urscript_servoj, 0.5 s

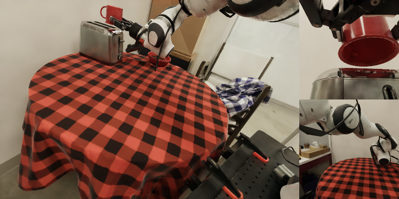R joints -4 69 -4 -57 145 123 -148, 948 6 241, 89 42 20, 43 -90 -1, 81. Camera 168 407 345, 59 -60 -54, -59 -77 22
servoj([-0.0671, 1.2028, -0.0725, -0.9951, 2.5345, 2.1426, -2.5823])
rq_move(20)

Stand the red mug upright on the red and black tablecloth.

servoj([-0.1425, 0.9062, -0.0110, -1.4785, 2.5019, 2.0444, -2.2976])
rq_move(136)
